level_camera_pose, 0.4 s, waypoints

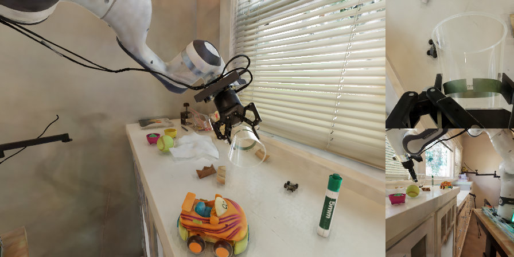R 151 193 510, 32 77 -54, -82 52 25, 72. Camera 281, 0 28 96, 100 1 0
R538548378532577446418552525072

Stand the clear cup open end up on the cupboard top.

R538551381528572436405532496072
